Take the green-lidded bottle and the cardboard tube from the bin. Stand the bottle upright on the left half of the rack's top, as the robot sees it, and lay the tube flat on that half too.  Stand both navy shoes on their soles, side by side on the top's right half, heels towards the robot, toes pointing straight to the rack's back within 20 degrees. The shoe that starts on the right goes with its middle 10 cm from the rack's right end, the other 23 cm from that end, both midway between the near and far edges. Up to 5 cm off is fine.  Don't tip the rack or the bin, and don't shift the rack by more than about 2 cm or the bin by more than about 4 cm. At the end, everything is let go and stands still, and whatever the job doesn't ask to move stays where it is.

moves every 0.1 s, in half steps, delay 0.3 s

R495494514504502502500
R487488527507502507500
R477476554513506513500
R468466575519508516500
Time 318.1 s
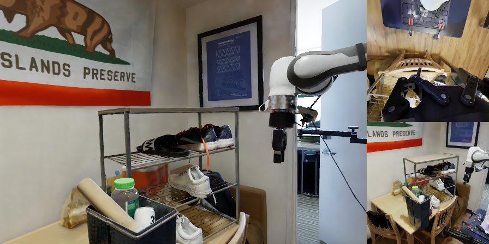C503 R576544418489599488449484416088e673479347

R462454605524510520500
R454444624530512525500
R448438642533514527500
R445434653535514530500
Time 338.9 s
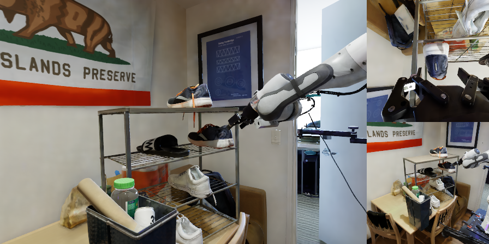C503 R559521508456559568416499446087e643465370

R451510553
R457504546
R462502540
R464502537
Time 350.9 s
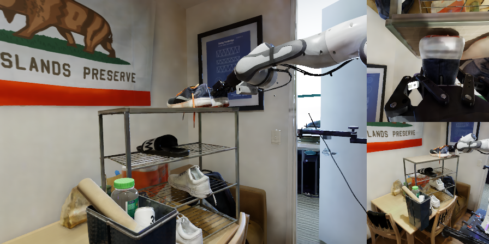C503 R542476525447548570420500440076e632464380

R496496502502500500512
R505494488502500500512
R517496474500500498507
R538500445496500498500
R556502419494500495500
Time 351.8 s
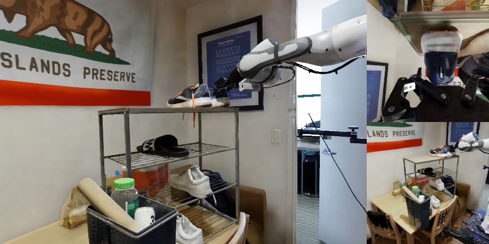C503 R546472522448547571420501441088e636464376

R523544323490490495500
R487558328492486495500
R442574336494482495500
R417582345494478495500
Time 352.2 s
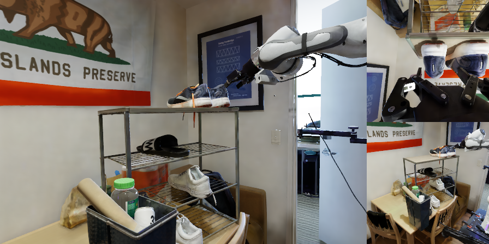C503 R557469503447551568421500439088e649466363

R400584350494476495500
R392580353496476498500
R390574355498476500500
R389570357498476502500
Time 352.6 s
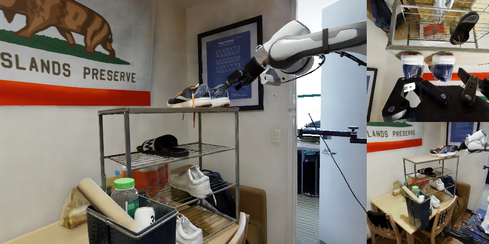C503 R547476480442554561428501430088e656470353

R391570359498476504500
R391568361498474504500
R391572365498474504500
R388576368498476504500
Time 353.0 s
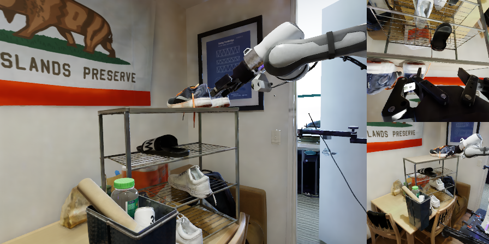C503 R529484459435556552439502421088e658471352

R388586374498476504500
R385592378496476502500
R387598384496476502500
R386602388496476502500
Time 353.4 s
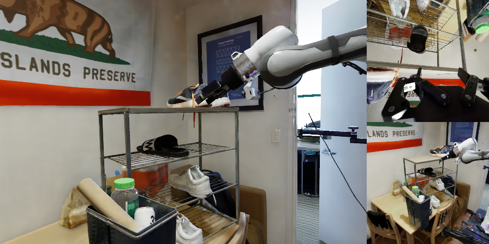C503 R511492439428556542451502413088e657470355

R386608390496476502500
R386612394496474502500
R393610403496476502500
R398606412498476502500
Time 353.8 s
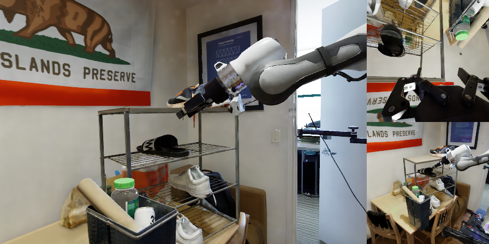C503 R494505421423556531464502407088e649467360

R413590427500480502500
R423576440502482502500
R444556458502486502500
R459540470502490502500
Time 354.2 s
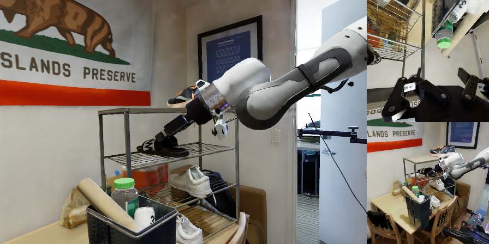C503 R478520406420557520475500403088e635464367

R476522482502494500500
R489512489
R499504492
R503504492
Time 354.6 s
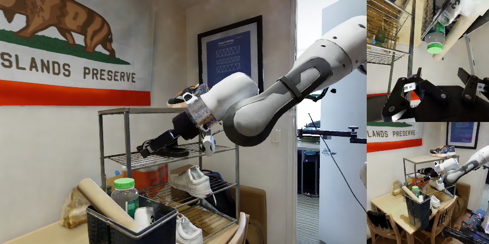C503 R469529400419557514482499402088e625464371

R505506492
R507508493
R507508493
R507508495
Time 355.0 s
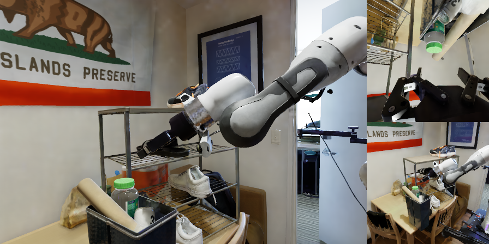C503 R468529400419557514482499402088e623464371

R506506497
R506504499
R506502499
R504500498
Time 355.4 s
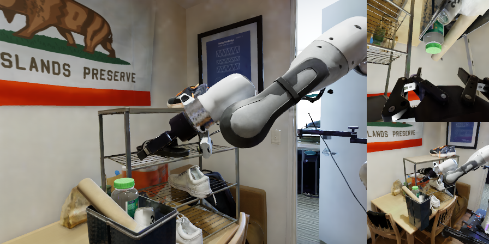C503 R468529399419557514483500401088e623464371

hold
hold
hold
hold
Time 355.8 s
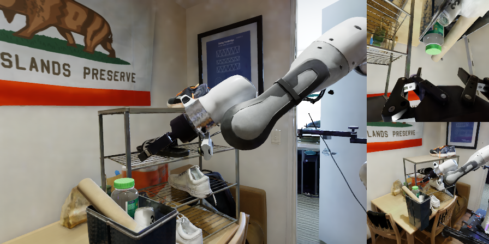C503 R468530399419557514483500401088e623464371

hold
hold
hold
hold
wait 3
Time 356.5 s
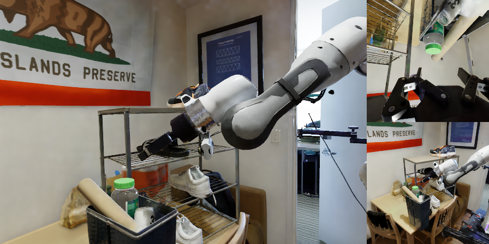C503 R468530399419556514483500401088e623464371

R492514503
R483528506
R467550513
R448570519
R429586523
R413592526502500502500
R407580523
R409568525
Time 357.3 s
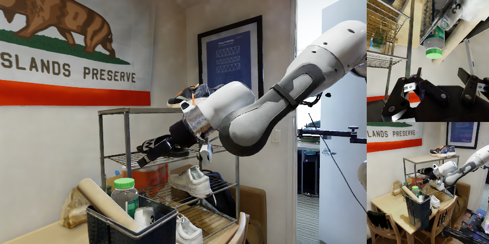C503 R468534399419557514482499402088e621465372

R420548520
R431532511
R449518507
R461508504
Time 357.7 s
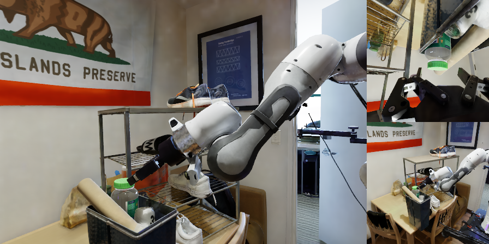C503 R460547402420557515483501402088e607468375

R472504503
R478502502
R480502502
R480504502
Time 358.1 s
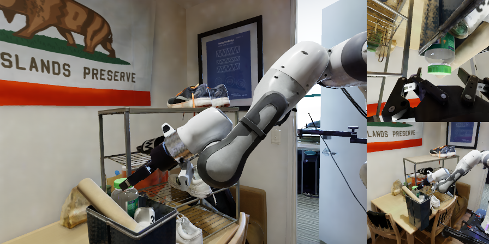C503 R454551403419557515483501402088e600471377

R484504502
R487504505
R492504503
hold
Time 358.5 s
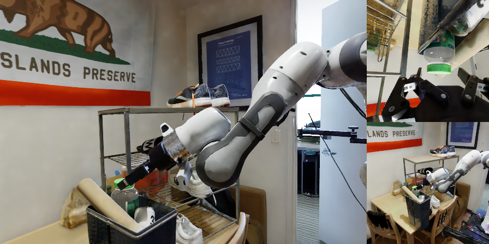C503 R452551403419557515483500402088e599471377

hold
R502498498
R504498498
R504498498
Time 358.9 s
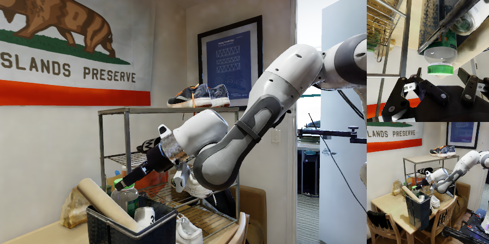C503 R450551404419556514482500402088e597472378

R504498500
R504498500
R504498500
R504498500
R504498498
R504498498500500500460
R504498498500500500460
R504498498500500500460
R504498498500500500460
R504500498500500500460
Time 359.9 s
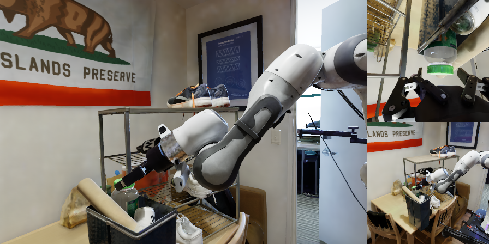C503 R450551404418556514482500402081e597472378

R504502498500500500460
R504490498500500500460
R504478498500500500460
R504452500
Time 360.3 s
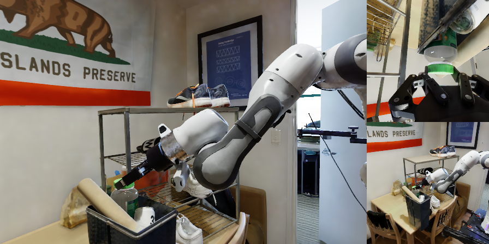C503 R450551404418556514482500402059e597472378

R504430500
R504412502
R502400502
R500394504
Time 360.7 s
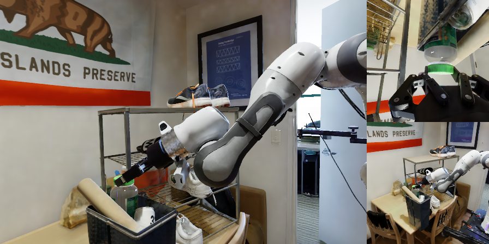C503 R451547403418555514483500402059e599471377

R500394504
R498394502
R498394500
R505380490
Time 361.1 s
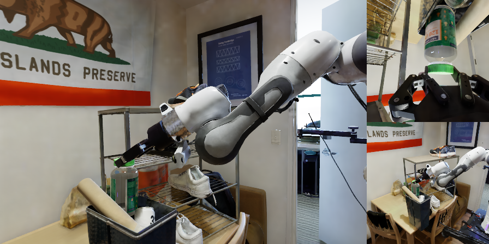C503 R451533403417554515482499402059e607468376

R514366481
R518352476
R523344472
R516342479
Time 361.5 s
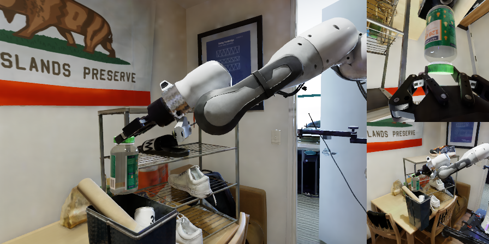C503 R452515403418554515482499402059e614466374

R507342487
R499342494
R490342499494500495490
R484352502494500495490
